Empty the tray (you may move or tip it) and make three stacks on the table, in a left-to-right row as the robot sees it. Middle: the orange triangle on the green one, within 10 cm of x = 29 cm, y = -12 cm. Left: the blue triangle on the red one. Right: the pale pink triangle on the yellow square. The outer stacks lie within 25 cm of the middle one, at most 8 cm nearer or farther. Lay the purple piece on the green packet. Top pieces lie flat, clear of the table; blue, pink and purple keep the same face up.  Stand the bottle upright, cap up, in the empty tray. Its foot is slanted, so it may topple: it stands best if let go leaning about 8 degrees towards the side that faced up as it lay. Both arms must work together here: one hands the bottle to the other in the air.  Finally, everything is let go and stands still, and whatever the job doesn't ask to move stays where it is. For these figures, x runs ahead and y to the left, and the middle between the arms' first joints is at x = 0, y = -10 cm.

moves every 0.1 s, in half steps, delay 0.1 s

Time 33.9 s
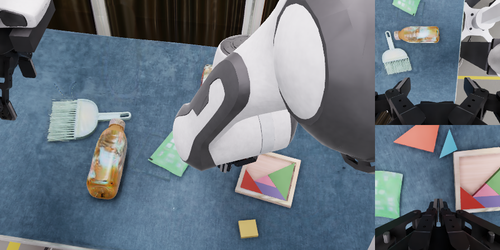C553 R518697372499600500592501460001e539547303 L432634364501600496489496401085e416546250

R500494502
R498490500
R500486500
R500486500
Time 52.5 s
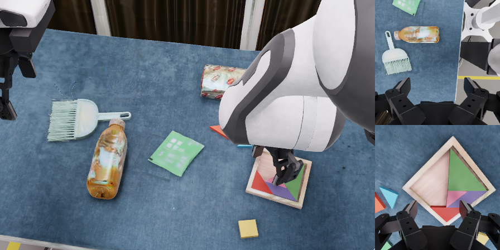C553 R540699372493600495546499411068e546547304 L432634364501600496489496401085e416546250

R497530523504506497500
R497530523504506497500
R497526523504506497500
R497524523504506497500
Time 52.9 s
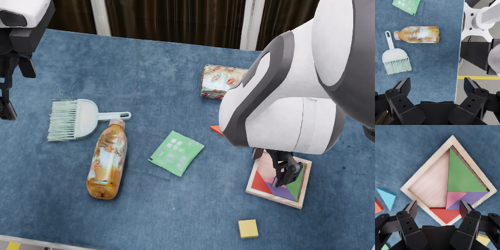C553 R540701372493600495546499411068e546548305 L432634364501600496489496401085e416546250

R496520525504506497500
R496520525504506497500
R496520525504506497500
R497518521
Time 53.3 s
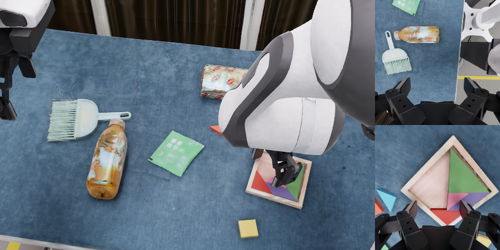C553 R540702373493600496545500411068e546549306 L432634364501600496489496401085e416546250

R498516514
R501508508
R503506504
R502506500
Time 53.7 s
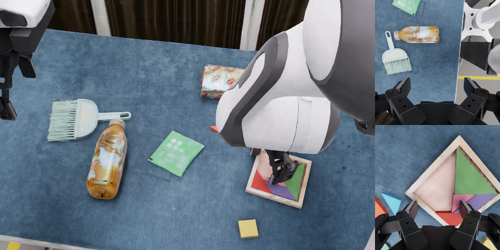C553 R539703375493600497543500410068e545550308 L432634364501600496489496401085e416546250

R502506498
R502506498
R502506498
R502506498
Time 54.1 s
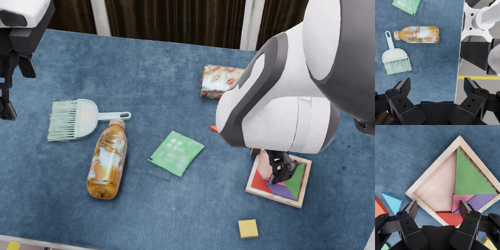C553 R539703375494600497543500410068e545550308 L432634364501600496489496401085e416546250

R502506498
R502506498
R502506498
R502506498
R501510496
R499516494
R497516496500498500495
R497518496500498500495
R498516498500500500491
R497516496498500500495
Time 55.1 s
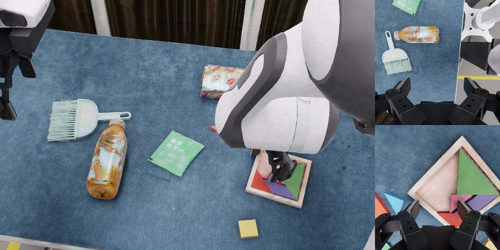C553 R539703376494600498543501410062e545550308 L432634364501600496489496401085e416546250

R497514496498500500491
R497514494496500501495
R497510494496500501491
R499508494496500501495
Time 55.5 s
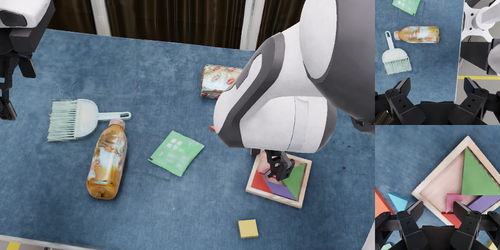C553 R538703378494600499544502410052e545551309 L432634364501600496489496401085e416546250

R497506494496500501491
R497504494496500501495
R497502496496500501491
R497502494496500499495
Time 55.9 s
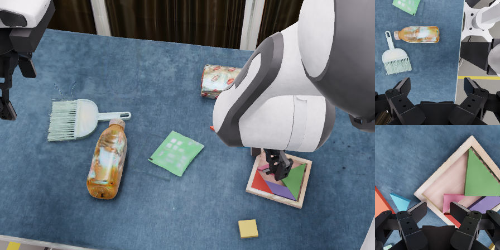C553 R538704378494600499543502410042e545551310 L432634364501600496489496401085e416546250

R495500497496500499491
R495500497494500501495
R502500498494482501500
R512500496494466501500
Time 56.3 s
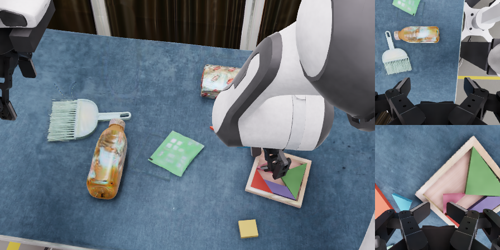C553 R537704379494600500544502410032e545551311 L432634364501600496489496401085e416546250

R511474492494468501500
R510448488494478501500
R510434488496496501500
R510424486496508501500
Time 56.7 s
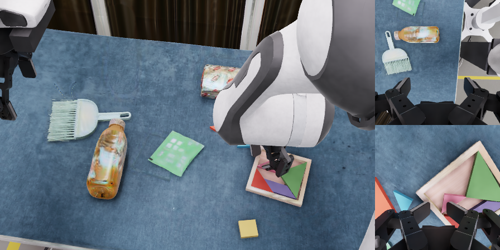C553 R538703380495600498553501415032e545551310 L432634364501600496489496401085e416546250

R512430484498524500500
R513438480498538498500
R514452476498548498505
R516462469498552498505
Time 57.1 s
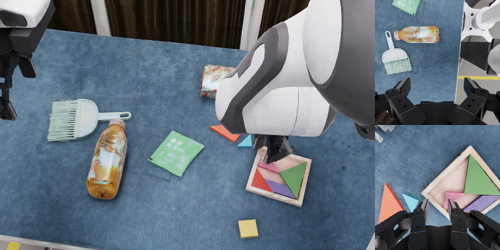C553 R539697382495600500542502409033e545549306 L432634364501600496489496401085e416546250

R513468468497552496500
R511470468497552496500
R510472472497552496500
R510472474499552496500
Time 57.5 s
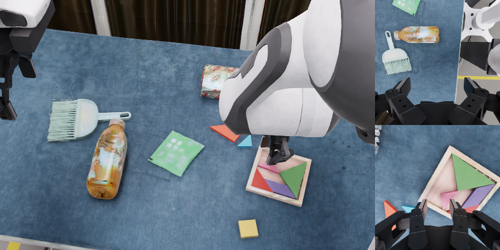C553 R541697381497600500516501401037e545548305 L432634364501600496489496401085e416546250

R508484474499552496500
R508494474499550496500
R505494477501536496500
R501500482502528498500
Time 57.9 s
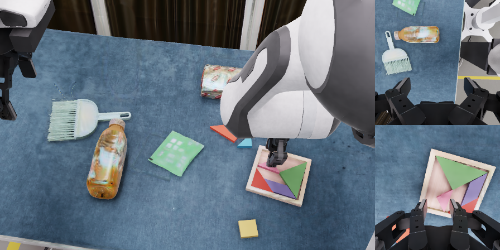C553 R543697380499600500490499400037e544548305 L432634364501600496489496401085e416546250

R500502484502524498500
R500504486500520500500
R500506488500512500500
R500506490500506500500
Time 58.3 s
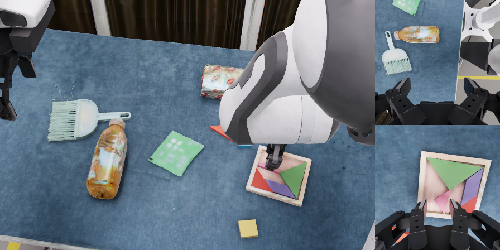C553 R543699379500600500478500402037e543549306 L432634364501600496489496401085e416546250

R501504492
R499502492
R499498494
R499494494
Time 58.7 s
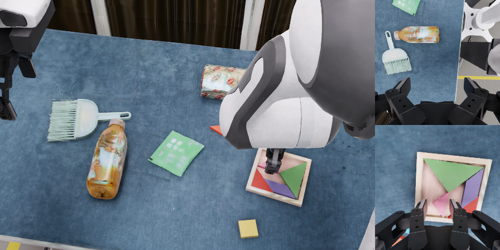C553 R543702378500600499477499403037e543550308 L432634364501600496489496401085e416546250

R499492496
R499488496
R499488496
R499488496
R497488496
R497488496
R499488496
R499488496
R499488496
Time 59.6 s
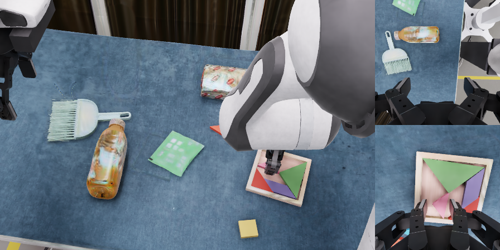C553 R543702378500600500477500403037e543550308 L432634364501600496489496401085e416546250

R499490494
R499494492
R498496490
R499500492
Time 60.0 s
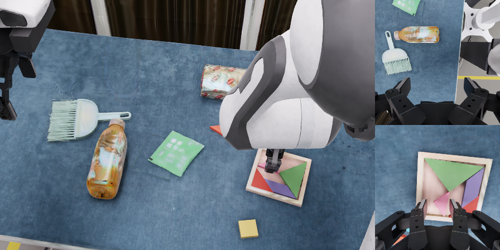C553 R543701378500600500477500403037e543549307 L432634364501600496489496401085e416546250

R499500496
hold
hold
hold
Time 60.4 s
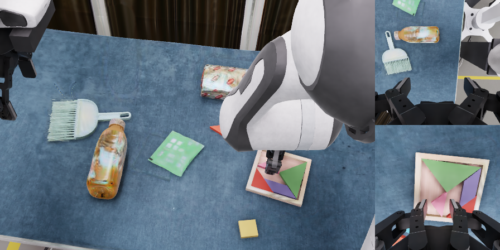C553 R543701377500600500477500403037e543549307 L432634364501600496489496401085e416546250

R500500500500512500500
R500502502500522500500
R502502502500530500500
R502502502500534500500
R502504502500524500500
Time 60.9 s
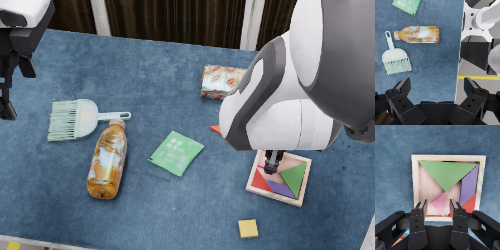C553 R543701377500600500467500406037e543549307 L432634364501600496489496401085e416546250

R502504502500514500500
R500510502500506500500
R500514502
R500520502
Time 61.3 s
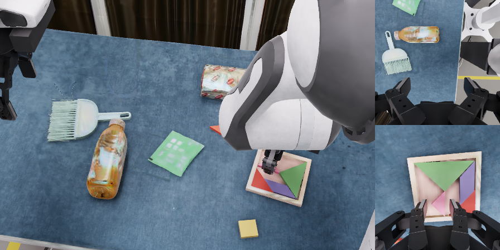C553 R543701377500600500459500409037e543549307 L432634364501600496489496401085e416546250

R501524504
R501526504
R501528506
R501526508
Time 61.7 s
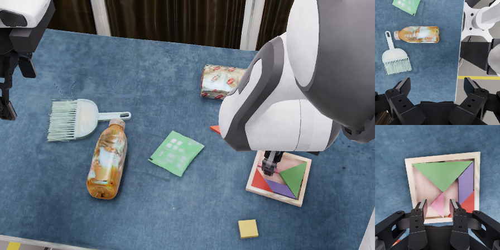C553 R543701377500600499459500409037e543549307 L432634364501600496489496401085e416546250

R501524508
R500516510
R500510512
R500508512504500499463
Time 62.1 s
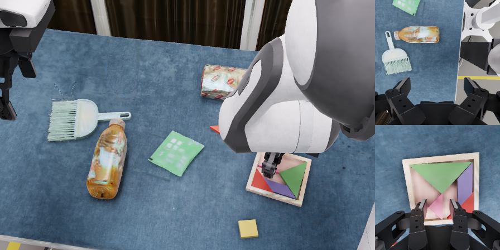C553 R543702376500600499459499409037e542550308 L432634364501600496489496401085e416546250

R500506512504500499463
R500504512504500499466
R502504512504500499474
R501490508502500500479
